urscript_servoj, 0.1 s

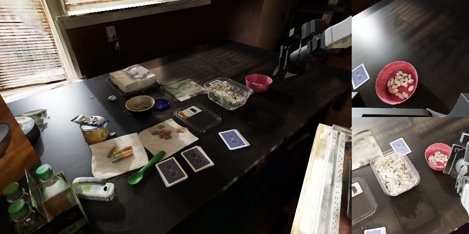R joints -56 108 69 2 -7 10, 395 304 106, 59 54 -59, 54 -82 -20, 49. Camera -493 193 480, 65 49 -59, 58 -81 -4
servoj([-0.9693, 1.8838, 1.2093, 0.0364, -0.1144, 0.1760])
rq_move(85)

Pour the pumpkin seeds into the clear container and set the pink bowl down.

servoj([-0.9900, 2.0109, 1.3814, -0.0024, -0.1360, 0.1596])
rq_move(82)
